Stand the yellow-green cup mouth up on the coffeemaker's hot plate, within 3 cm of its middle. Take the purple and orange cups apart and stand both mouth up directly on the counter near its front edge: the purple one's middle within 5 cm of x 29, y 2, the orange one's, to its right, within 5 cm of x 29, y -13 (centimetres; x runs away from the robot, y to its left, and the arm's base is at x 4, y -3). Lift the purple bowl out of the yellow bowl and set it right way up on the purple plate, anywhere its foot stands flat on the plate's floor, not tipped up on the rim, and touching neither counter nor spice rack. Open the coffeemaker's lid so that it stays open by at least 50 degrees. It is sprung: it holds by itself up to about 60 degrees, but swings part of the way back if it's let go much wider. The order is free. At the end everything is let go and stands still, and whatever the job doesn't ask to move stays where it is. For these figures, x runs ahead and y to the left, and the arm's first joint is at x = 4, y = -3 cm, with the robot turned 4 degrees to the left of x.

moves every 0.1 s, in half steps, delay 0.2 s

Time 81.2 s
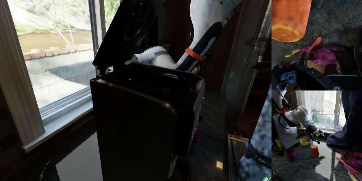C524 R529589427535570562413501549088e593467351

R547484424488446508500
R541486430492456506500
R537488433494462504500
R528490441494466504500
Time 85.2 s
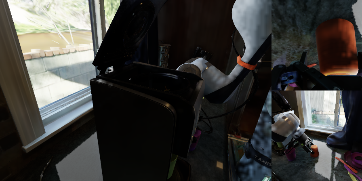C524 R540602409501579561400501500088e609464338

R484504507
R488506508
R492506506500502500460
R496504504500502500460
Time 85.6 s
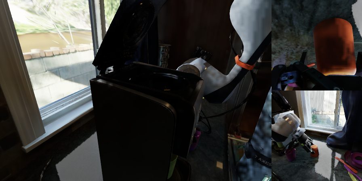C524 R538602410500579562400500500088e607464339

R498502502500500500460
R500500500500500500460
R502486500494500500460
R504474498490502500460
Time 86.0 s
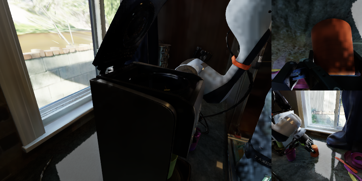C524 R537603410500579561400500500066e606464340

R506460496476502499460
R508446498464502501490
R510450498456502502490
R512462494452500504490
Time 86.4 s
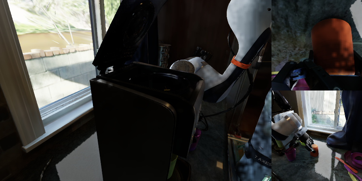C524 R537602410502583555400501503066e607464340

R512478488448500504490
R515490485444500504490
R515496483444500502490
R513498481442500502490
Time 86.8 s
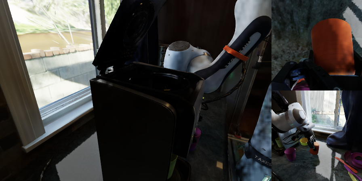C524 R539597412502595530400499508066e615464341

R509500478440500504490
R505500478440500504490
R505502480438500505490
R503504478438500505490
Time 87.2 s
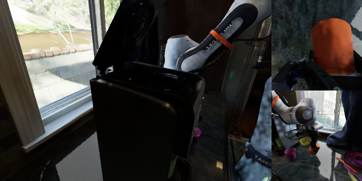C524 R542596411500600503401499512066e616464346

R505506476438500505490
R505506474438500507490
R505508474438500509490
R505506474437500511490
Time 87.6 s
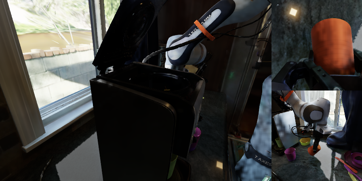C524 R545597410497597474401501515066e611465353

R505506476439500512490
R503504478439502512490
R503502480439502514490
R505502482439504516490
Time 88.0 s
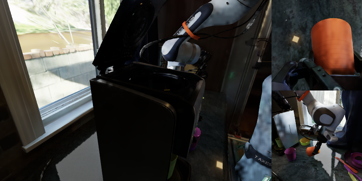C524 R548599407492585448402502518066e600467361

R503506486443504516490
R500508490445504518490
R494514494457502516490
R486514497469500513490
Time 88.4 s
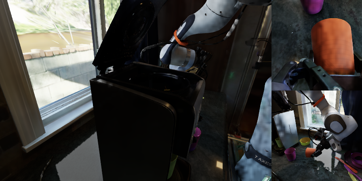C524 R551601404487567427402503521066e588473371

R480512497480500511490
R476504495484500511490
R474496493488500512490
R476496495490500512490
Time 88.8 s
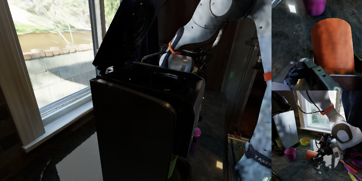C524 R553606404485558420402504522066e581479378

R478502495492500512490
R478504495492500512490
R480502495494500510490
R480502495496500510490
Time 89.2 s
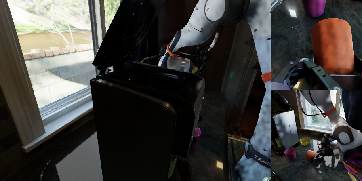C524 R552607404484554417402504521066e578481381

R480502495498500508490
R480500495498500508490
R480500495500500508490
R482500495500500506490
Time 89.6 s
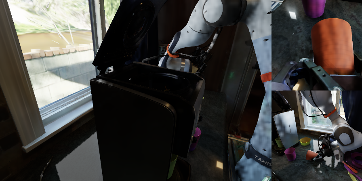C524 R552607404484553417402503521066e578482382

R488500498
R492500500
hold
hold
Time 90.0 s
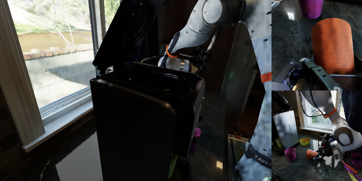C524 R550607404482552416402501521066e577483382

hold
hold
R500500500500500500522
R500500500500500500522
R502500500500500500522
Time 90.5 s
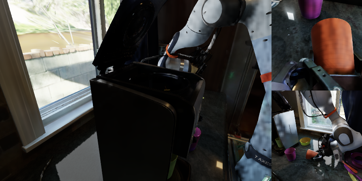C524 R550607404482552416402500521066e577483382

R502498500500500500516
R502494500508500498506
R500492502516502497500
R502490498530502495500
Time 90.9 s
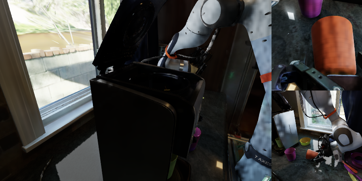C524 R550608404482553417402501521088e577483381

R504484488540502492500
R509478478549502488500
R509470472553502488500
R509468468555504488500
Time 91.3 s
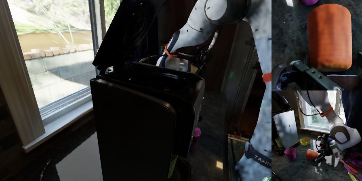C524 R548612407485568428402500520088e580478376

R511470466554504490500
R513474465554504492500
R513478465554504492500
R512480462554504492500
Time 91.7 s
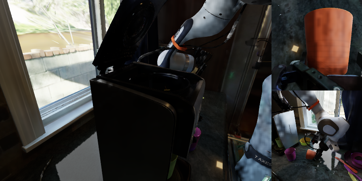C524 R548611407491585447402502520088e591470365

R509482464554504494500
R507484466554504494500
R507484468554504494500
R511486472552502494500
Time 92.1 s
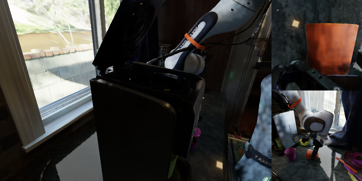C524 R548610406497597474402503520088e604465356

R513488477552502494500
R517490483544504496500
R519490485536504497500
R518490491524504499500
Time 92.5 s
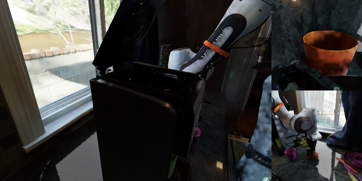C524 R547609403503600504402502520088e612464349

R520490495514504501500
R518492499508502500500
R518492499506502500500
R516494499
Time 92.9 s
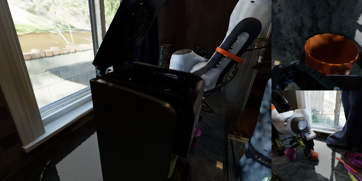C524 R547609402504599512402501521088e613464345

R516494497
R514494497504502502460
R510496496502500502460
R506498498500500502460
